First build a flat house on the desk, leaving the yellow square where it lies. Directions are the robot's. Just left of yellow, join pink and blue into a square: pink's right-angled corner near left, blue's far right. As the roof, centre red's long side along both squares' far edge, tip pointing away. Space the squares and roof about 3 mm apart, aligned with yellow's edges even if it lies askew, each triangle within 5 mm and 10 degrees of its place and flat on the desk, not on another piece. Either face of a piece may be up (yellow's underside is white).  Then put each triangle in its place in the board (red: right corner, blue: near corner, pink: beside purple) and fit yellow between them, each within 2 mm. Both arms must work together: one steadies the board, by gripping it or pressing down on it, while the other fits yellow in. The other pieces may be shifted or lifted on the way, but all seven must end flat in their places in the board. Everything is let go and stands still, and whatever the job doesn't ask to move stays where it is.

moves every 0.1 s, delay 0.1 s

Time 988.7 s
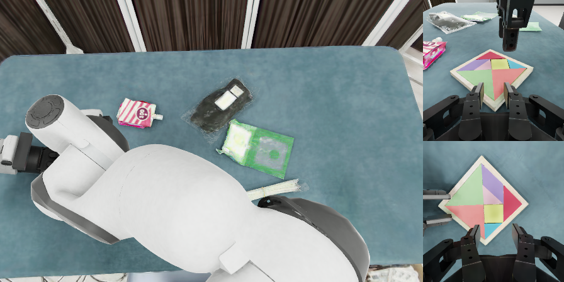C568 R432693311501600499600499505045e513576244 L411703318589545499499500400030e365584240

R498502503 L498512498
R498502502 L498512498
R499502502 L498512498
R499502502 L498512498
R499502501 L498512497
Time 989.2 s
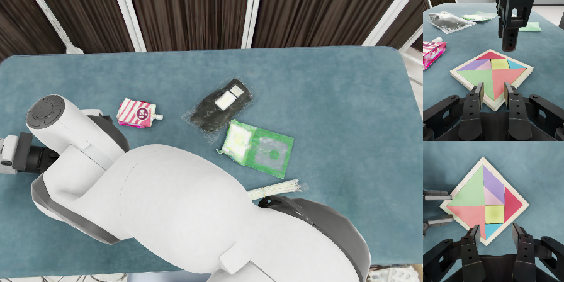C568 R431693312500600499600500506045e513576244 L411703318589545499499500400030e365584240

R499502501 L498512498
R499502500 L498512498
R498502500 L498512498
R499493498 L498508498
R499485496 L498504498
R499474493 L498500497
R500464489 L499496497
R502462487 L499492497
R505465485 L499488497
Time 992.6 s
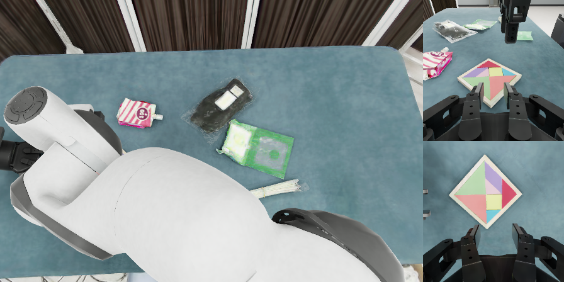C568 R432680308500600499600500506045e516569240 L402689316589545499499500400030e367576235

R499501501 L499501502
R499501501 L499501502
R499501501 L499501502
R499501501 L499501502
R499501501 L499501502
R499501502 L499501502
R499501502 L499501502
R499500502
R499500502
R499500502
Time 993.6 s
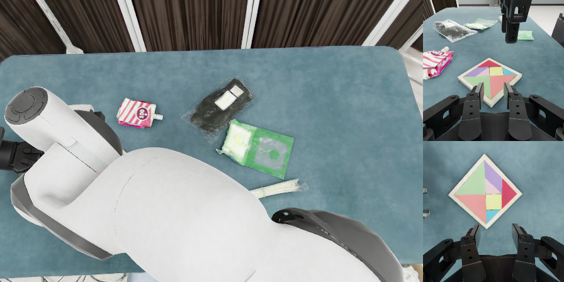C568 R432681308501600499600500506045e516569240 L401690316589546499499500400030e367576235

R499500502
hold
hold
hold
hold
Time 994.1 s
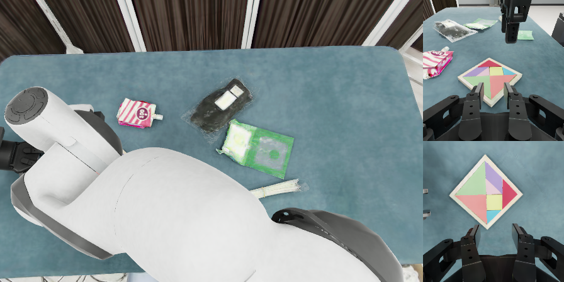C568 R431681308500600499600500506045e516569240 L401690317589546499499500400030e367576235

hold
hold
hold
hold
hold
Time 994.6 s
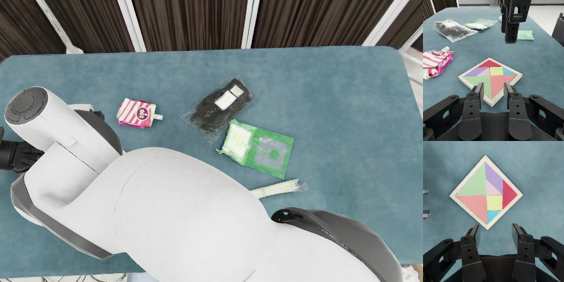C568 R431681308500600500600500506045e516569240 L401690317589546499499500400030e367576235

done
